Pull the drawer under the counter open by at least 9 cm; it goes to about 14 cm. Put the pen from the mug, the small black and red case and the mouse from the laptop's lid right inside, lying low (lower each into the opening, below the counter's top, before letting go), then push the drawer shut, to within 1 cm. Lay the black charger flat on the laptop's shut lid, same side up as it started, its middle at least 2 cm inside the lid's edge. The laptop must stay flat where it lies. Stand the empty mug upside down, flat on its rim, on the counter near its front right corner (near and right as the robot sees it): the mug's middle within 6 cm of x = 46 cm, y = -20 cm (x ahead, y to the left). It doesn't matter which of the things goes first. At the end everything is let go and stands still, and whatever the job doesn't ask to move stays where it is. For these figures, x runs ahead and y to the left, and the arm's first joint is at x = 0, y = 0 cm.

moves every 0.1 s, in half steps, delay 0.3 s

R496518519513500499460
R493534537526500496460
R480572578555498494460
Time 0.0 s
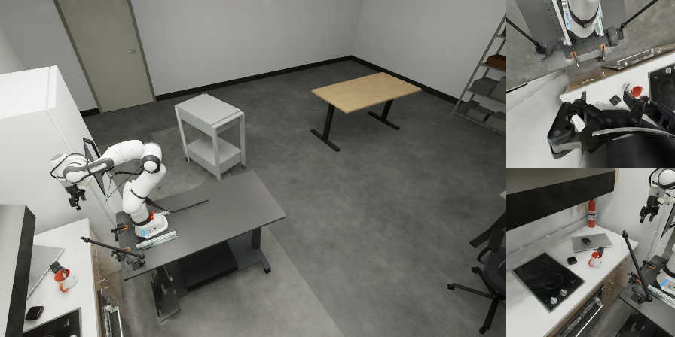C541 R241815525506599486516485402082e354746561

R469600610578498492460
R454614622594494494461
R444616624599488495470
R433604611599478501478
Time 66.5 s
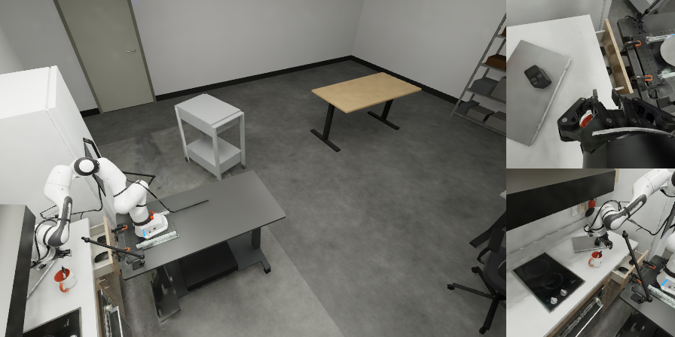C541 R223862467494589545597494525035e258751541

R514504447490494502500e466542494
R517508466
R519508476
R517506478
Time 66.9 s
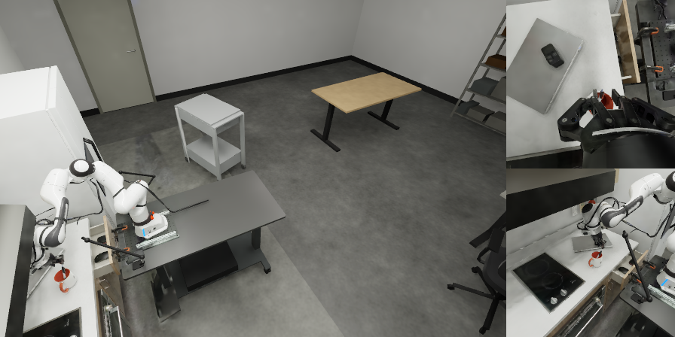C541 R221859455489593534594498534035e249760544

R518504480
R518502480
R517504483
R511504489
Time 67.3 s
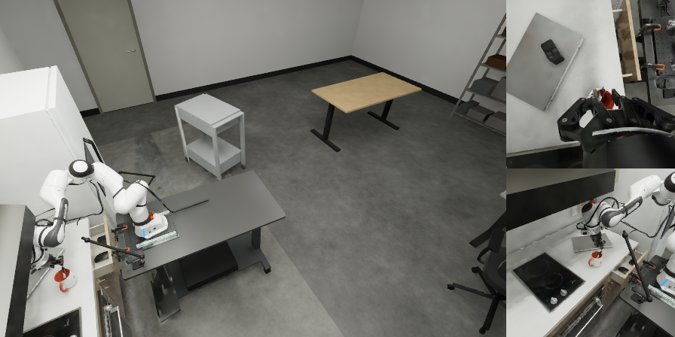C541 R221860453490594532594498534035e247762544

R505504496
R501504502
R498504505
R498504505
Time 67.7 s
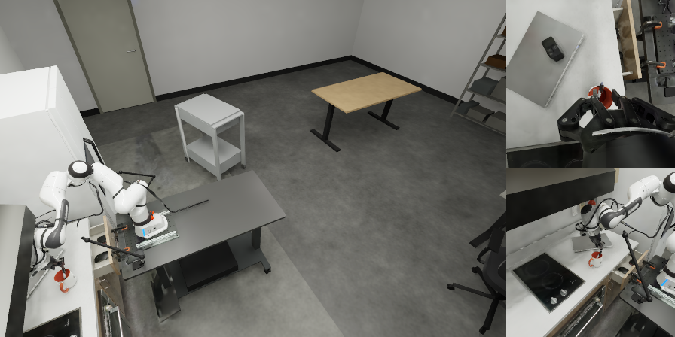C541 R223860450488594532594500535035e246763543

R498502505
R498502505
hold
hold
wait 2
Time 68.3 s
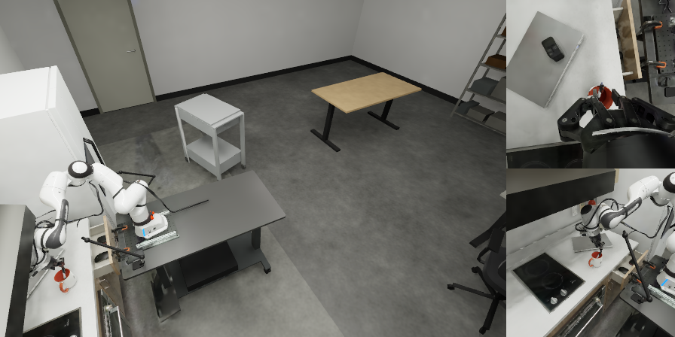C541 R223860450488594532594500535035e246763542

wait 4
R499514503500510500500
R498528505500518500500
R495546510500518500500
R497558510497512499500
R500558506497506499500
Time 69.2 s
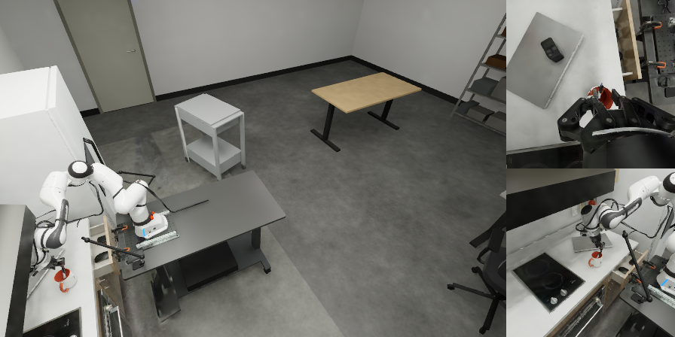C541 R223861451488594533594500533035e246763543

R501556504
R504538499
R503524492
R502510489
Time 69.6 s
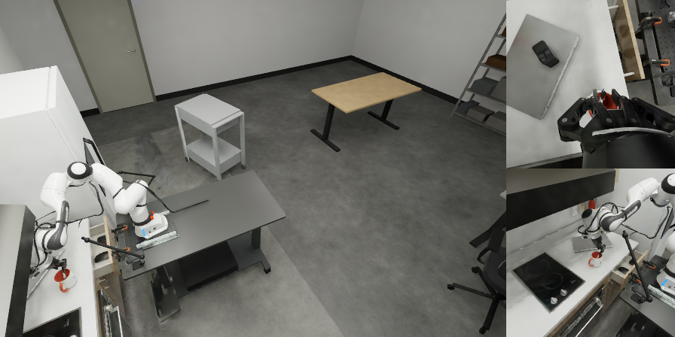C541 R221868455491593535596499528035e245765543

R502506489
R502504489496502501465
R500504489496502501465
R501504491498502501467
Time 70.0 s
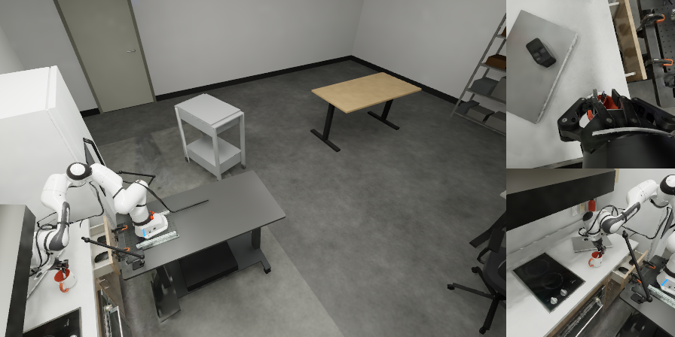C541 R222872456491593535596499528035e244766544

R500502494498500501476
R500502496500500500484
R500502496500500500487
R498482507498500501487
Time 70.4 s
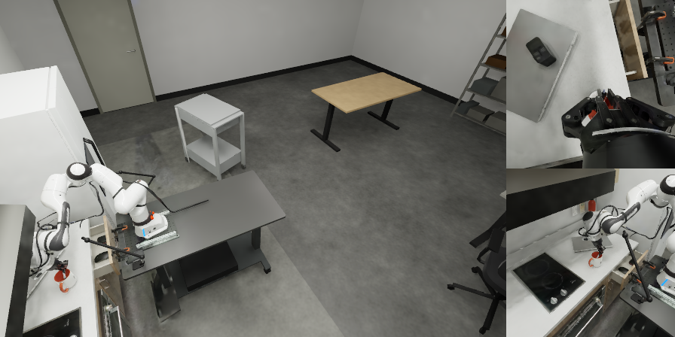C541 R222872455491594533596500527016e244766544

R494460517497500499487
R489442534485500495490
R487428550474500493490
R488426569458498486490
R489430583448496481490
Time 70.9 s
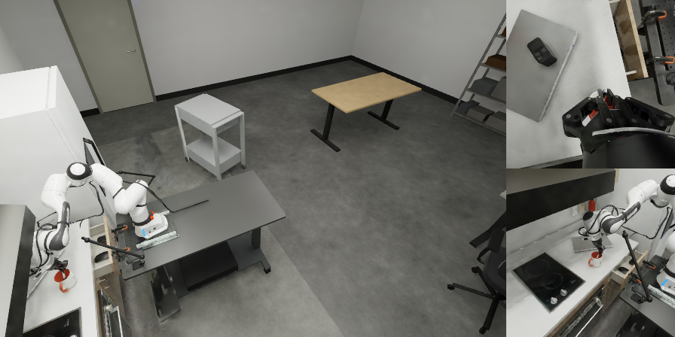C541 R221870455491594532596500527013e244766546

R500434585444500476490
R513434579443504475490
R548428565463528471490
R580418553486548469490
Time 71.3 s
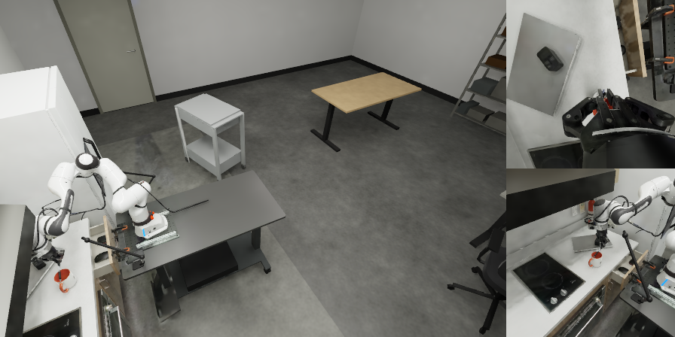C541 R217860462494599514597502525013e249764565

R597430553509564469490
R602446566527572470490
R597470581539576472490
R590486596546578474490
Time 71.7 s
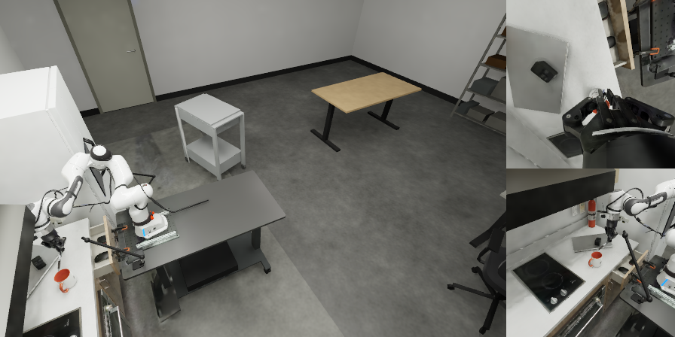C541 R220851473508600495599493508013e258769588

R586502608551578476490
R583510612553578478490
R585528611557578481490
R587544606560576484490
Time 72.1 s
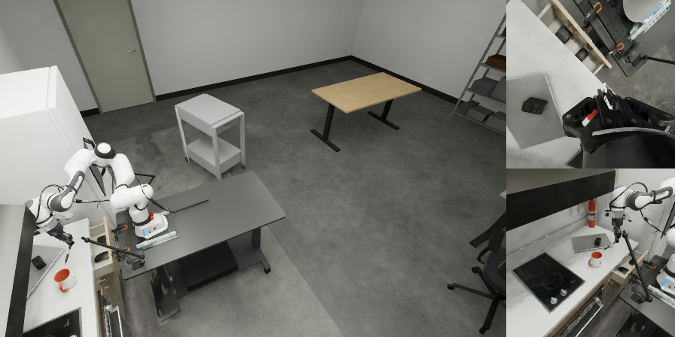C541 R234846481523597502592479467013e263765590

R590574596561572485490
R591602587561568485490
R566612561545548489490
R540612538529530493490
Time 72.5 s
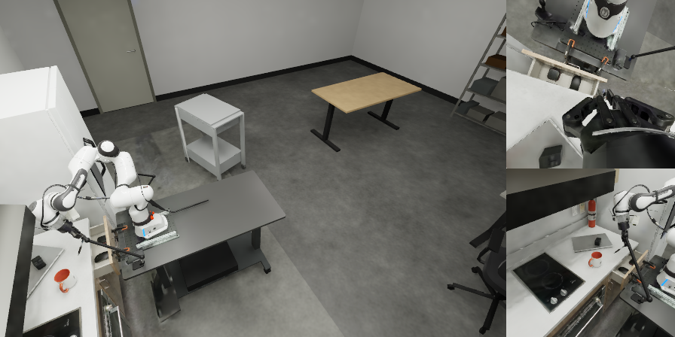C541 R245852495536592513568484429013e270760591

R519608521518514497490
R507608512513506499490
R497608510508500505490
R494608507504498509490
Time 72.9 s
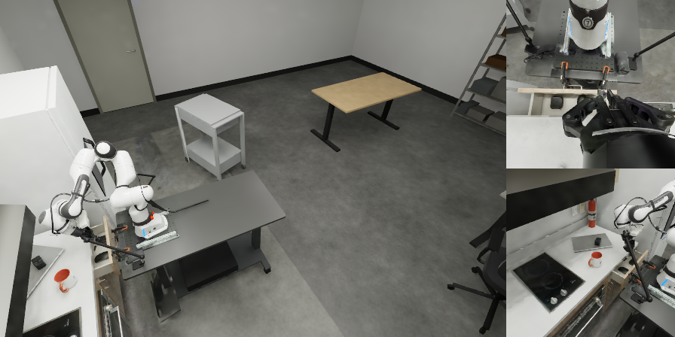C541 R255869502546587520548495412013e270755585

R484602504496498523490
R478596500488500535490
R474590499483500545490
R475586501480500548490
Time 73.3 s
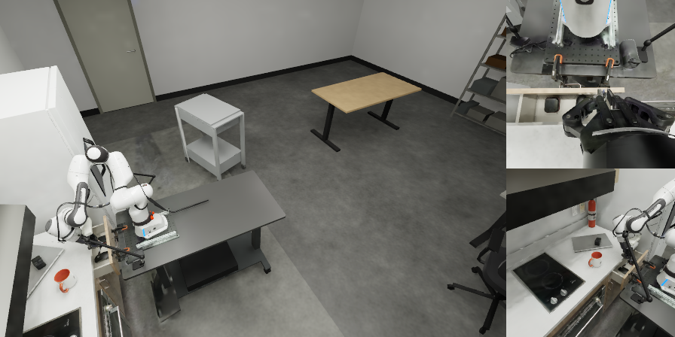C541 R255884502545587521546497411013e263756578

R475582503481498550490
R475580503482498549490
R480560503487498539490
R484542504492500529490
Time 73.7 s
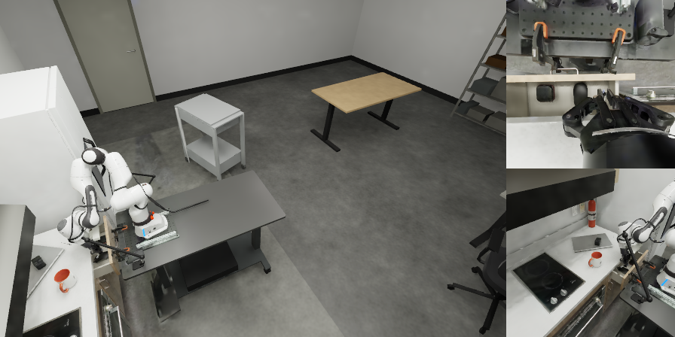C541 R249901499523597508546497411013e260757575

R484518504498500518490
R483504506501500513490
R481498505503500507490
R481496507502500506490
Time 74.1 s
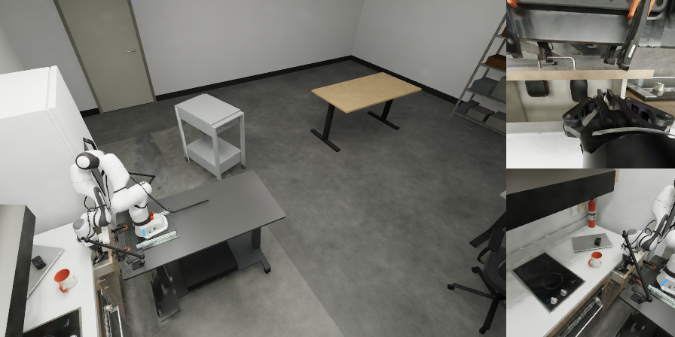C541 R248911498504600499547497412013e256758570

R482496509
R483496511
R486496509
R492496507
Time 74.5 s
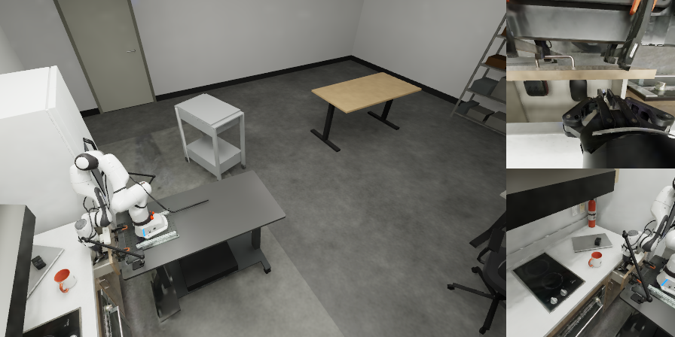C541 R248912498502600498547498412013e256758569

R495498504
hold
hold
hold
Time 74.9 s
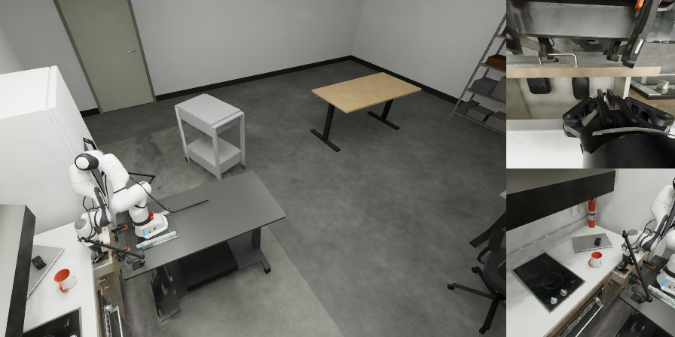C541 R246912499501600499547499412013e256757568

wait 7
R504506499
R502512499498500501490
R501526497497500503490
R500538494497500503490
R498546488495502504490
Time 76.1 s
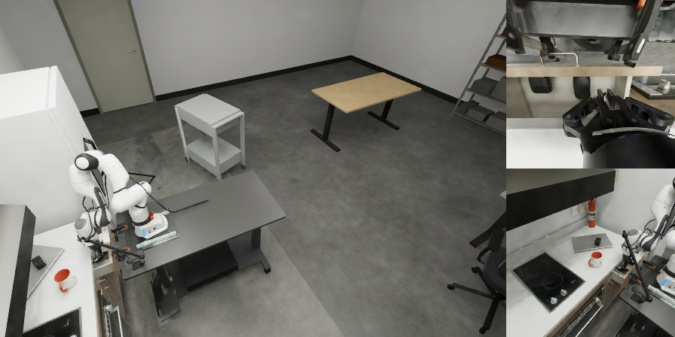C541 R245912499500600500547500412013e256757567

R492552484493502505490
R487558483494502507490
R486560486496502506490
R487560488498502505490
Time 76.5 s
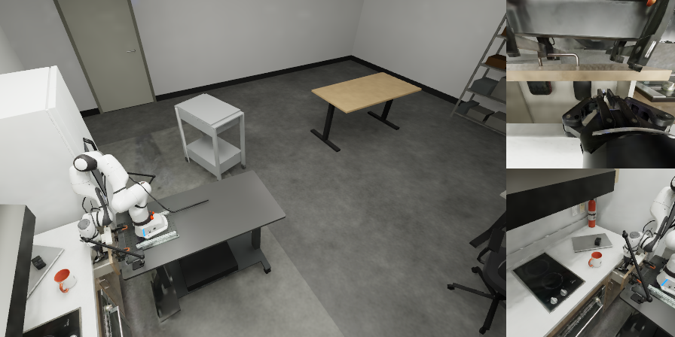C541 R246915500497600499547500412013e254760568

R486560486498502505490
R487550488
R487542488500500504490
R488530490
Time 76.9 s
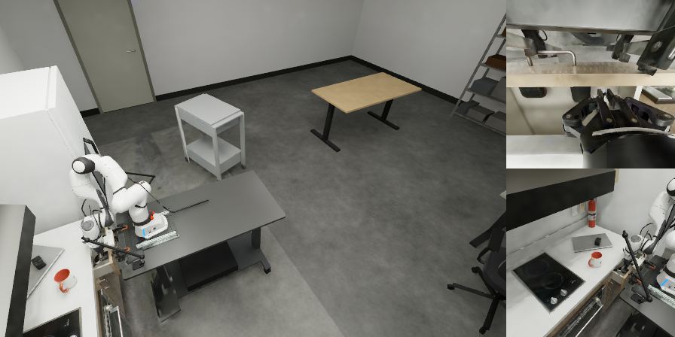C541 R245922499493600496547499412013e249767570

R489522493
R490516495
R490514497
R490514497
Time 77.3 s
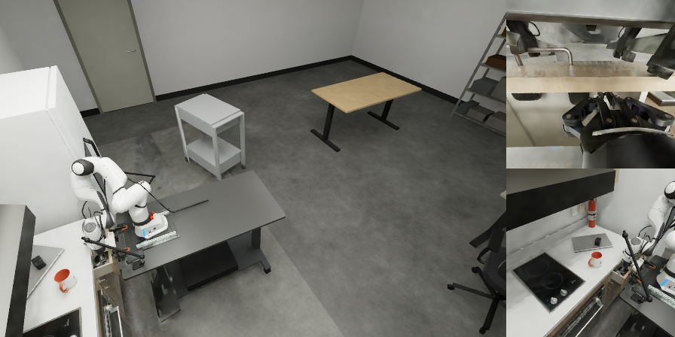C541 R245926498492600494547498412013e246772572

R490514497
R492512497
R494510496
R497506497
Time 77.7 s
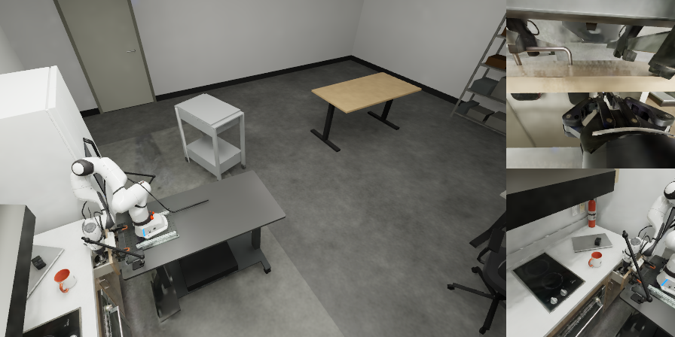C541 R245926498492600494547499412013e245773572

hold
hold
hold
R501496502
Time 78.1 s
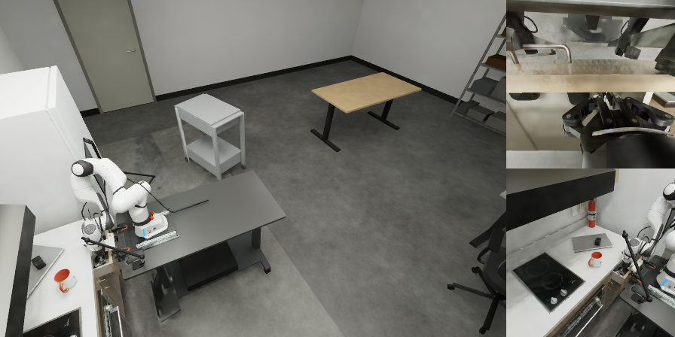C541 R244928498491600495547500412013e244775572

R501496502
R501496502
R501496502
R501496502
R501496502
R501496502
R501496502500500500519
R501496502500500500519
R503492501500500500519
R503486501501500497512
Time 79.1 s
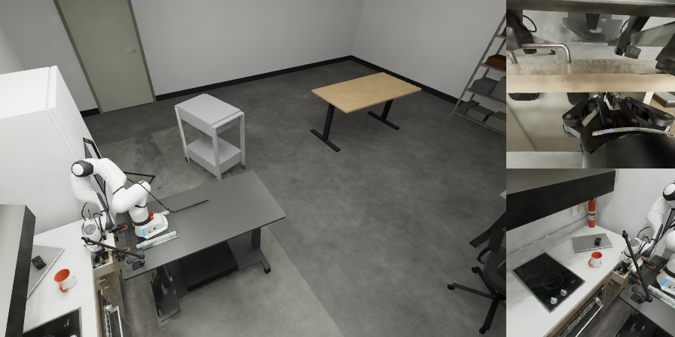C541 R244928498491600495547500412013e244776573

R506466504503500492500
R509446507506500487500
R511430511509498484500
R509420514509498484500
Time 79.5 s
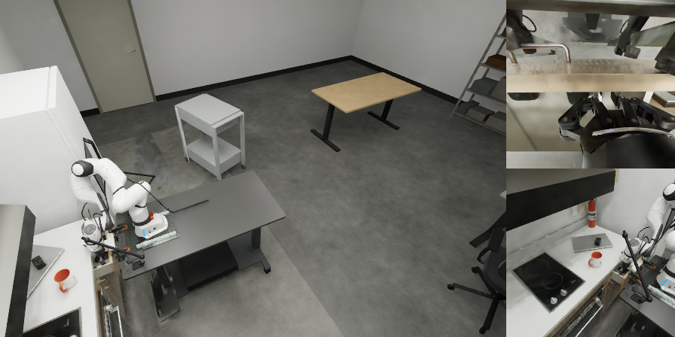C541 R244928498491600495547500412032e244776572

R508406514509496484500
R506394515509496484500
R501376515511496483500
R499362515511496485500
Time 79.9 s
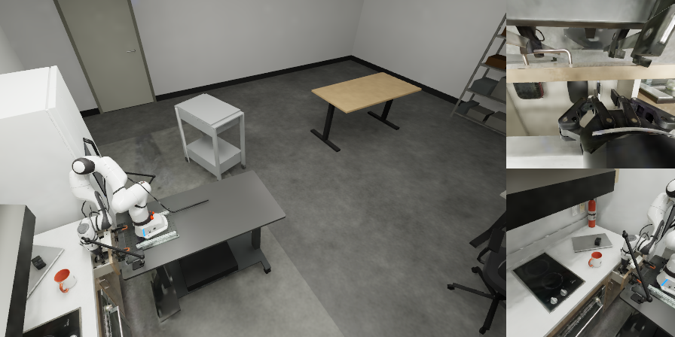C541 R245922497499600499545499411032e247769571

R509356518512496487500
R521358522514494491500
R538382520512494493468
R546402515506496493468e588484567
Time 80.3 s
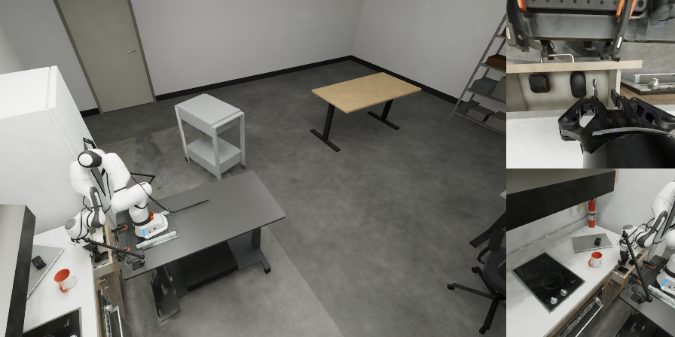C541 R245902495510599502545497411032e262753570

R537438507502496495470e552502557
R526466501497498493479
R516482496495498491488
R511488494495500491500
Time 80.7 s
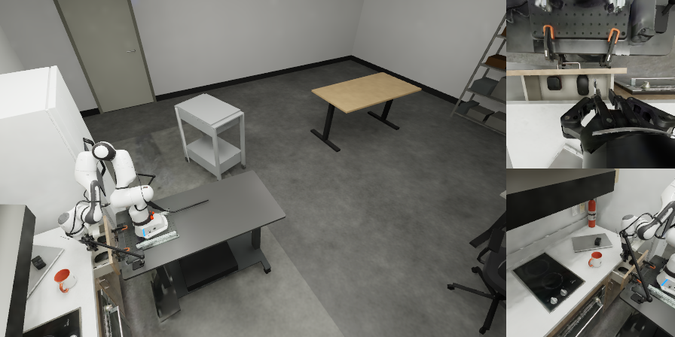C541 R248885496511599508546502411021e278744574

R508490493495498493500
R508490493496498495500
R505492496
R501494497
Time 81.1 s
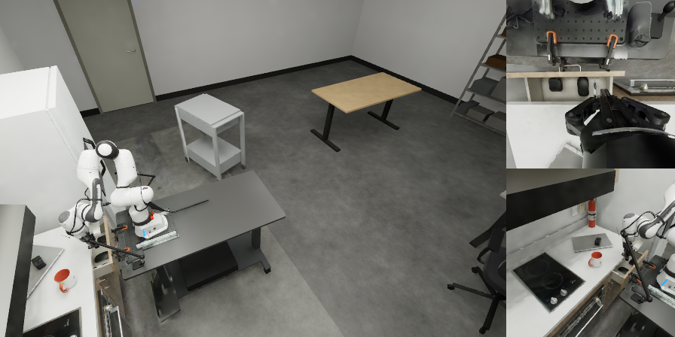C541 R250882497512599509546502411000e281745578

hold
hold
hold
R504500499e494504500
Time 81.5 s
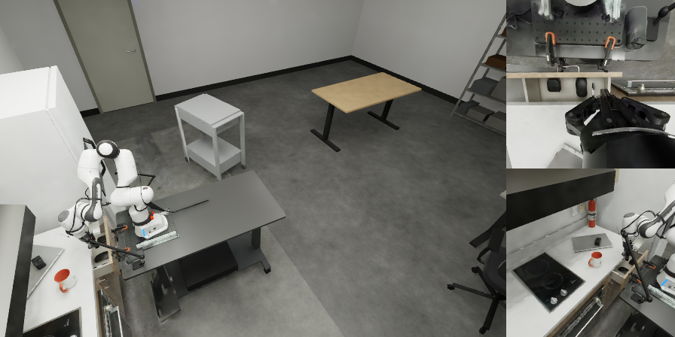C541 R251881497514599507547500412000e281746579

R516500492506500498500e477514507
R535500485512498498500e451534517
R552502474516498498500e418558521
R562508466522496502500e385584518
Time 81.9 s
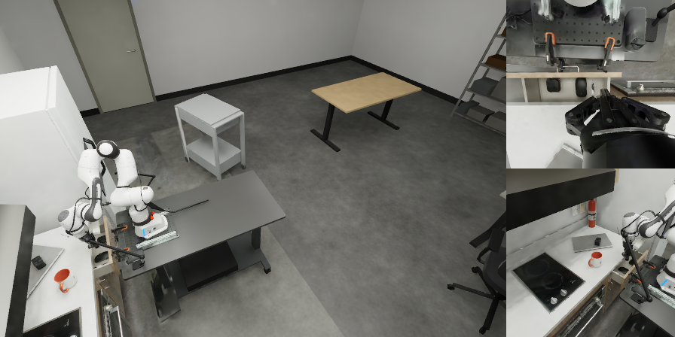C541 R251881497514599507547500412000e280746580

R565514462524498508500e357608507
R565522462526498512500e342630490
R561530464525498514500e339644469
R556536466523500517500e346648449
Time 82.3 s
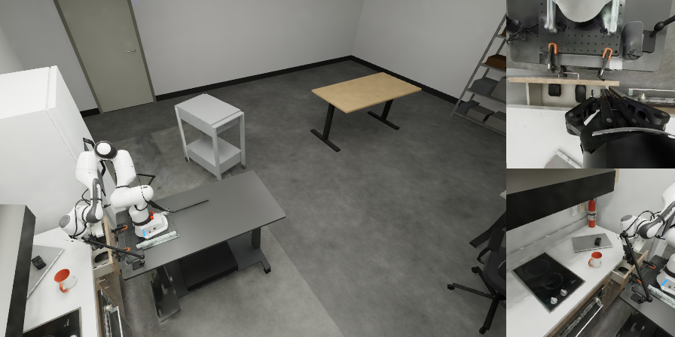C541 R260881496515597518551508414000e271752581

R549540466520502518500e364644436
R540538470513502518500e392628434
R526532473508504514500e424598447
R513524478504506509500e454566468
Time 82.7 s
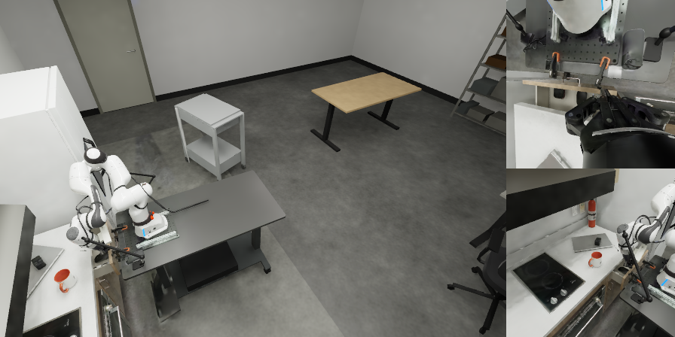C541 R269884493507594534553525419000e252768578

R500516483500506506500
R493514488498506505500
R491512488498506505500
R492514490498506507500
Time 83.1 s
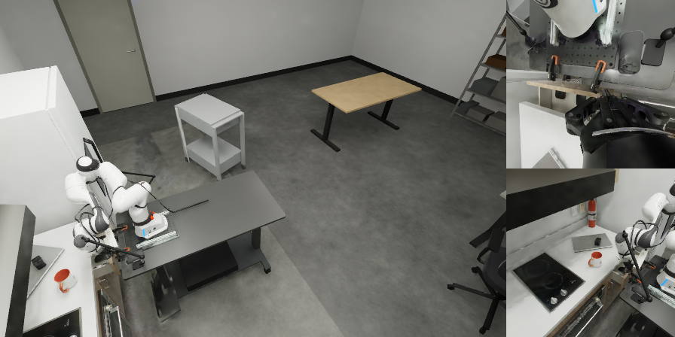C541 R275886491501592539553533422000e241780571

R493514492498506507500
R495512493500504504500
R499508492
R502504493
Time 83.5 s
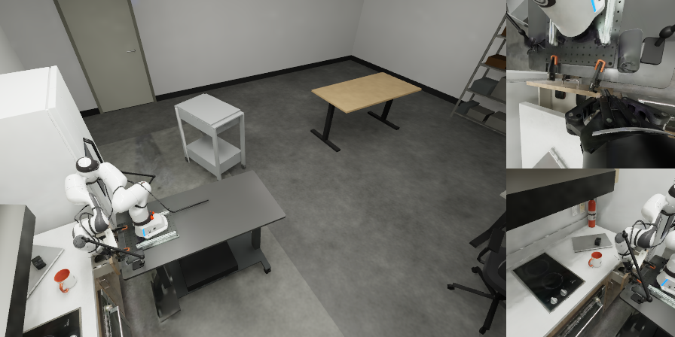C541 R274887490501592539551533421000e240782571

R500500496
hold
hold
hold
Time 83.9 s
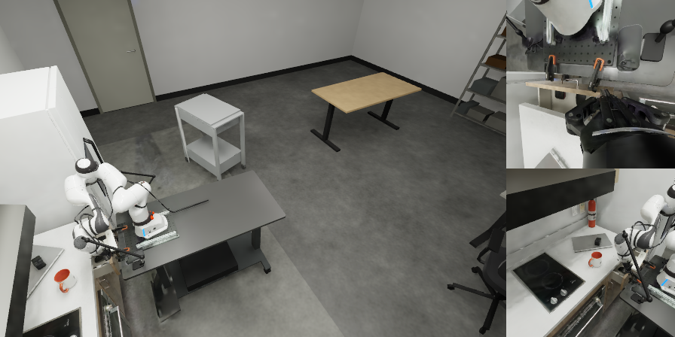C541 R274888490500592539550533420000e239783570

hold
R499510503
R500522504
R502548506
R506568504
R512584498
R515588494
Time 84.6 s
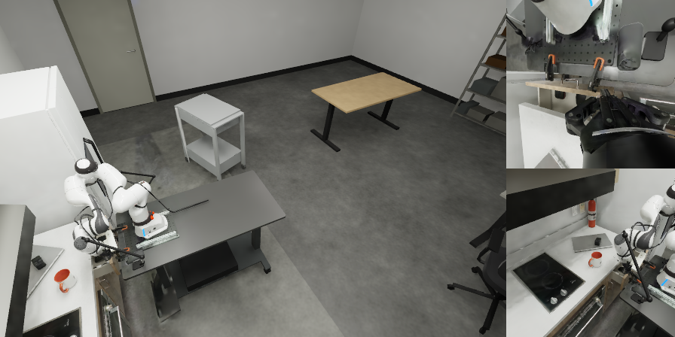C541 R273890490500592539550534420000e239784569

R514586491
R511582489493502498500
R497558482491502505500
R486534475487502511500
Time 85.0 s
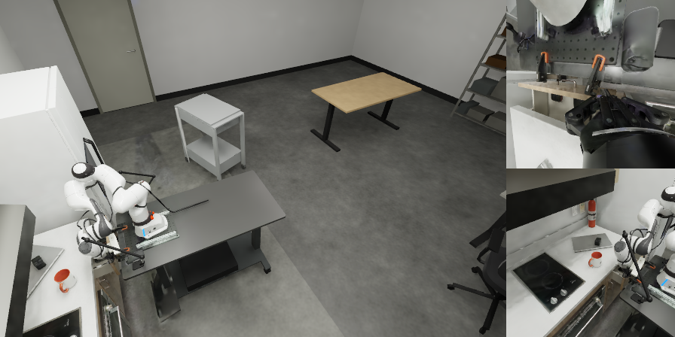C541 R274902492499591541550536421000e236787566

R478514470485502516500
R471506468484500519500
R461504466482500526500
R446504460478500532500
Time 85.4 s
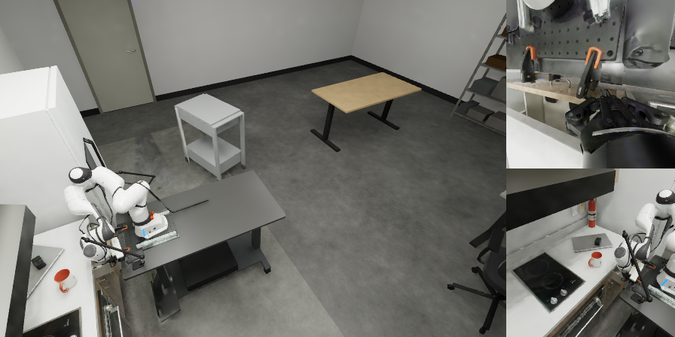C541 R272911491495592539548536420000e234791562

R437502458476498537500
R431500458477498541500
R429498461477498541500
R427496461478496543500
